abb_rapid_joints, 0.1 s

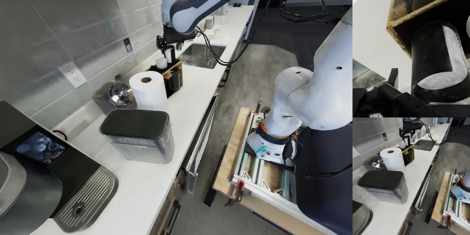R joints 28 -3 -35 -118 -21 137 41, 629 -126 251, 34 -26 -90, 59 81 -1, 85. Camera 189 489 539, 38 -52 -76, -85 -51 -8
MoveAbsJ [28.1,-2.6,-35.4,-117.6,-21.4,137.4,41.3], vmax, fine, tool0;
g_MoveTo 84.8;

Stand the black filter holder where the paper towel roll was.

MoveAbsJ [27.9,-2.2,-35.5,-117.2,-19.7,137.6,40.2], vmax, fine, tool0;
g_MoveTo 44.6;
